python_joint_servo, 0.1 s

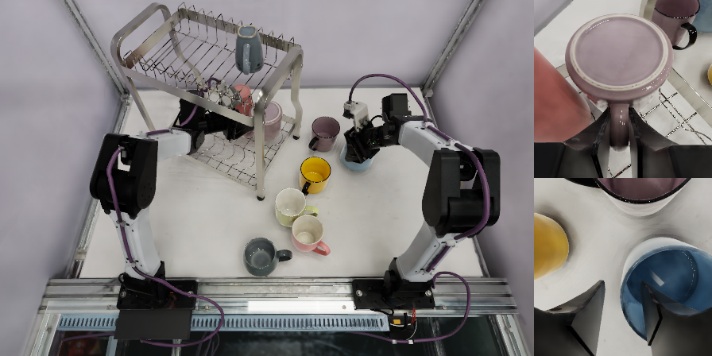R joints 0 103 69 -30 -31 -36, 398 -241 77, 40 50 -77, 70 -71 -10, 39. L joints -13 117 71 24 48 16, 479 73 125, 43 -87 -25, -89 -45 1, 16. Camera -126 2 848, 50 2 -87, 0 -100 -2
right.servo_j([-0.002, 1.806, 1.212, -0.516, -0.534, -0.625])
right.gripper.move(0.039)
left.servo_j([-0.229, 2.040, 1.232, 0.411, 0.844, 0.279])
left.gripper.move(0.016)

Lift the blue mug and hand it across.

right.servo_j([0.012, 1.812, 1.204, -0.478, -0.521, -0.598])
right.gripper.move(0.040)
left.servo_j([-0.242, 2.061, 1.234, 0.449, 0.852, 0.298])
left.gripper.move(0.000)
